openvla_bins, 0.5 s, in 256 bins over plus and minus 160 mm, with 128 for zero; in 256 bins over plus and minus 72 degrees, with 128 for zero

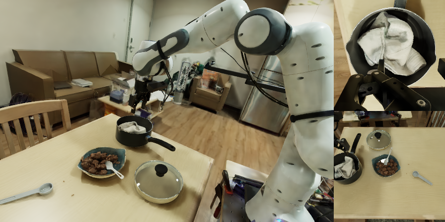R -149 -2 885, -22 89 41, -48 27 -84, 80. Camera 572, 20 -90 -40

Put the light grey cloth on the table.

126 129 131 128 128 128 232
